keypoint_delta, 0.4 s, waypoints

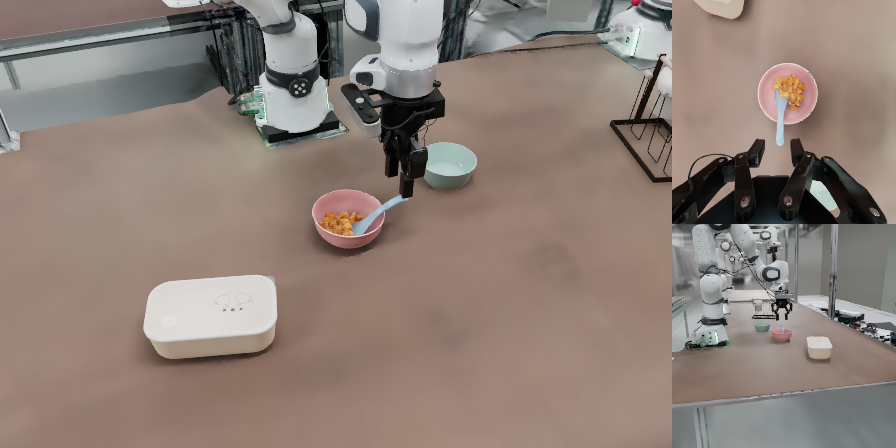R 111 673 870, 1 100 -1, -35 1 94, 42. Camera 791, 0 66 75, 100 0 0

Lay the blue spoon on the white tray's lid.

R499544501501500497500499507
